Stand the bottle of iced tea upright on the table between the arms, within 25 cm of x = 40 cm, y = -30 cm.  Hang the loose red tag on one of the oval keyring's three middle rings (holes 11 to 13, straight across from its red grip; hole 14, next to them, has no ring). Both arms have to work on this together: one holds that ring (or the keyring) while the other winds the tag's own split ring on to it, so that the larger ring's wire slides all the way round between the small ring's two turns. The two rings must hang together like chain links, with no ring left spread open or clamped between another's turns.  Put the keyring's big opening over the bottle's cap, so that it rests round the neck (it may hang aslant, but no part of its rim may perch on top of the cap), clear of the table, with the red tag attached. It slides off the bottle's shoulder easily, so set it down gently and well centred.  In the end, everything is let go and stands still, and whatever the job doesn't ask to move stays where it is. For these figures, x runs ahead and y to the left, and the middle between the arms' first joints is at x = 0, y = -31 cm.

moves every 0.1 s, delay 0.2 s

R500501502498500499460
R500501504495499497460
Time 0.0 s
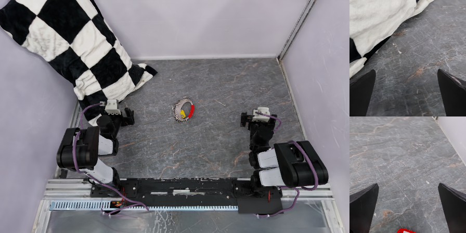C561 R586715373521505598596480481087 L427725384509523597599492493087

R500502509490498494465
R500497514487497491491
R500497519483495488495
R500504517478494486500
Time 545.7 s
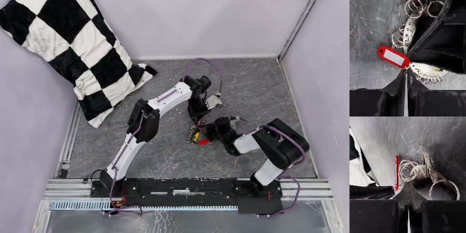C561 R521737367463559571526581447000 L518732368535592482520473406002

R504506499498501497500 L503496501
R504506499498501497500 L502497502
R504506499498501497500 L502497502
R504506499498501497500 L501497501
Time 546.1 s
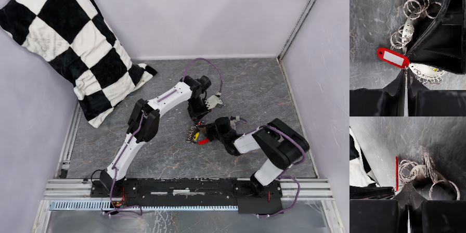C561 R521737367463559571526581447000 L518732368536591481520473406002

R504506499498501497500 L500497500
R504506499498501497500 L500497500
R504506499498501497500 L499497500
R504506499498501497500 L499498499
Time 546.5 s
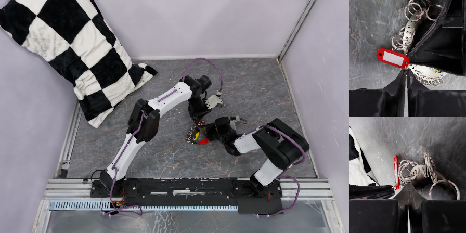C561 R521737367463559571526581447000 L519732369537591482519473406002

R504506499498501497500 L499498499
R504506499498501497500 L499498499
R503506499498501497500
R504506499498501497500
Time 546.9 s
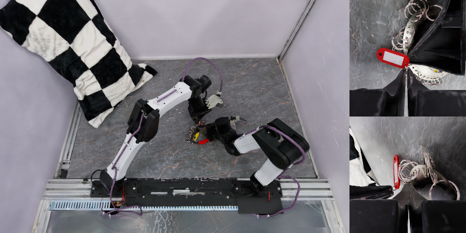C561 R521737367463559571526581447000 L519731369537591482519474405002

R504506499498501497500 L499502499
R504506499498501497500 L499502499
R504506499498501497500
R503506499498501497500
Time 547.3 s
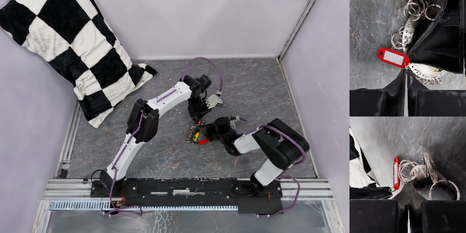C561 R521737367463559571526581447000 L519731369537591482519474405002

R504506499498501497500
R504506499498501497500
R504506499498501497500
R503506499498501497500
R504506499498501497500 L498501502
R504506499498501497500 L497501504
R504506499498501497500 L496500506
R504506499498501497500 L495500509500500501499
R504506499498501497500 L495500510
R504506499498501497500 L495500510503498504499
R504506499498501497500 L494505508504497507499
R503506499498501497500 L493509506506496510499
R504506499498501497500 L492509506508494512499
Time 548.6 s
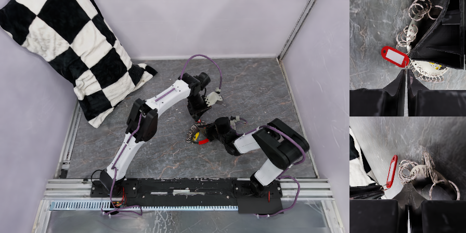C561 R521737367463559571526581447000 L519728371538591485520475405002

R504506499498501497500 L493508506510493512499
R504506499498501497500 L495507505511493512499
R504506499498501497500 L495505507511493512499
R504506499498501497500 L496500510513493511499
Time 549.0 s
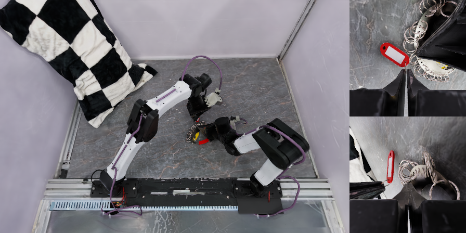C561 R521737367463559571526581447000 L517730372531595491526482405002

R504506499498501497500 L497498512512493509499
R503506499498501497500 L497497512511494507499
R504506499498501497500 L499496510509496505499
R504506499498501497500 L500496510507497503499
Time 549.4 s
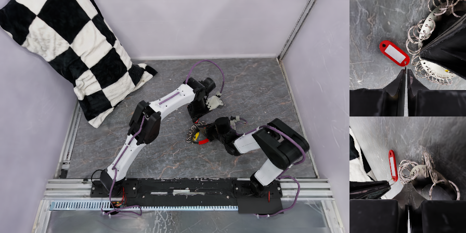C561 R521737367463559571526581447000 L515732372522598499531492405002

R504506499498501497500 L501496508506498502499
R504506499498501497500 L501496507505498501499
R504506499498501497500 L502496507505498501499
R504506499498501497500 L503496506504499500499
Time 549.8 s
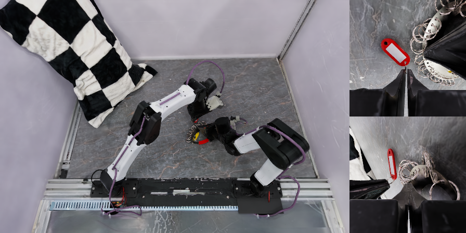C561 R521737367463559571526581447000 L515732372519598502533496406002

R504506499498501497500 L503496505503499500499
R504506499498501497500 L503496504
R504506499498501497500 L501498502
R504506499498501497500
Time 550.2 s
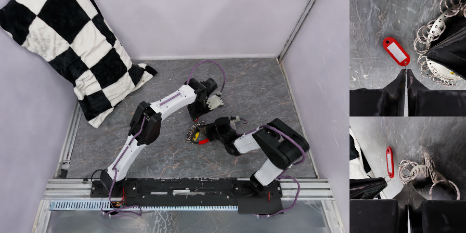C561 R521737367463559571526581447000 L515731374518598506534499406002

R503506499498501497500 L499503498
R504506499498501497500 L499503498
R504506499498501497500 L499503498
R504506499498501497500 L499503498
R504506499498501497500 L499503498
R504506499498501497500 L499503498
R504506499498501497500 L499503499
R503506499498501497500 L499503499
R504506499498501497500 L498501499500499499499
R504506499498501497500 L498498499500498498499
R504507499498501497500 L497492500502496495499
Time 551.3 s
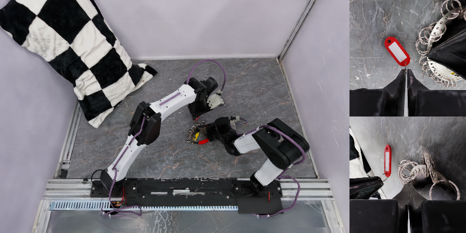C561 R521737367463559571526581447000 L516730374518598507534500406002

R504508499498501497500 L498481503504493491499
R504508499498501497500 L498471506506491486499
R504509499498501497500 L500465509508490483499
R504510498498501497500 L494469510508491484499
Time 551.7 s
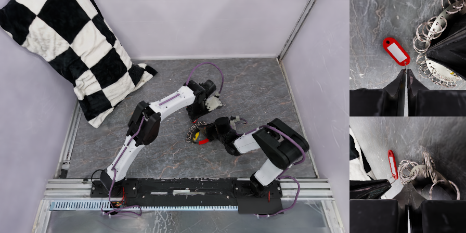C561 R521737367463559572525581447000 L513732372518598507537499407002

R504510498498501497500 L488476511507492485499
R505510497497501497500 L485486509505495488499
R505511496497501497500 L484494507504497491499
R505511496497501496500 L492500507503499492499
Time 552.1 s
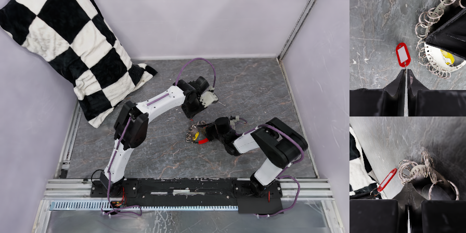C561 R521737368462558572525581447000 L510724372528595514544501410002

R505511496497501496500 L499505505502500493499
R506511496496501496500 L507508504501501494499
R506511496496502496500 L512510502500501495499
R506511496496501496500 L515510502499500496499
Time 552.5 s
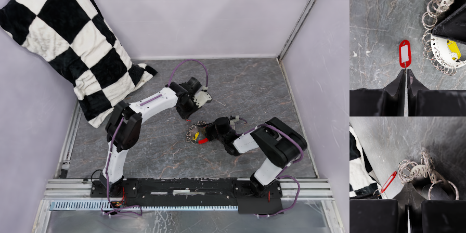C561 R521737368462558572525582448000 L505726372531594516547500412002

R506511496496501496500 L516514499498500496499
R506511496496502496500 L513514499497500497499
R506511495496501496500 L515516498496501498499
R506511495496501496500 L514516498496501498499
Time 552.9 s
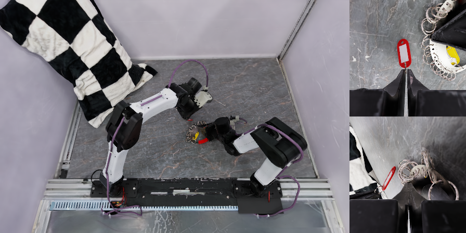C561 R521737368462558572525582448000 L507727373533593517547499412002

R507511496496502496500 L515514499496501498499
R506511495496501496500 L515511499496500498499
R506511496496501496500 L516509500496500497499
R506511496496501496500 L514508499496500497499
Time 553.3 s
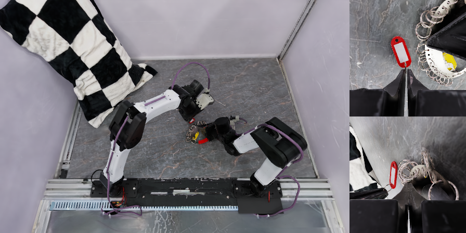C561 R521737368462558572525582448000 L509730371533593514547496412002

R506511495496501496500 L511509498496501498499
R506511495496501496500 L510510498496501499499
R506511495496501496500 L509509499496501499499
R506511496496501496500 L507508498497501499499
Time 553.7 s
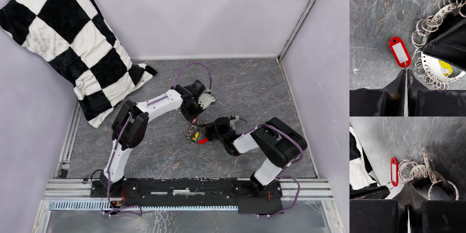C561 R521737368462558572525582448000 L512731372535593513547494412002

R506511495496501496500 L504507497497501499499
R506511496496501496500 L503507497497501500499
R506511496496501496500 L503507497497501500499
R506511495496501496500 L503507498497500500499
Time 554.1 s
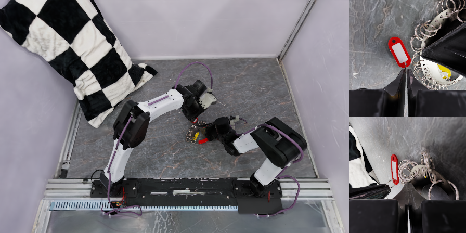C561 R521737368462558572525582448000 L513731372535593512547494412002

R506511495496501496500 L503506498
R506511495496501496500 L502505498
R506511496496501496500 L501502499
R506511496496501496500
